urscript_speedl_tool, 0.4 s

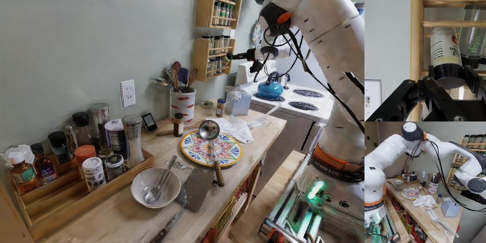R 332 141 1219, -70 23 68, -69 4 -72, 46. Camera 459, 2 46 89, 100 -5 0

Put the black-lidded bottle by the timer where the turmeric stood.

speedl(in_tool([0.022, 0.004, 0.033, 0.00, 0.03, 0.00]), a=5)
rq_move(236)
